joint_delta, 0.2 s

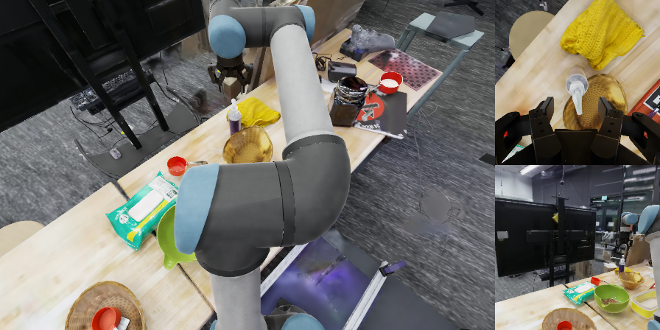R joints -232 -61 57 -86 -90 6, 529 -470 251, 0 0 -100, -85 -53 0, 55. Camera 146 2 771, 29 -42 -86, -83 -56 0

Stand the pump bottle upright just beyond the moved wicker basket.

R500500502497499498499
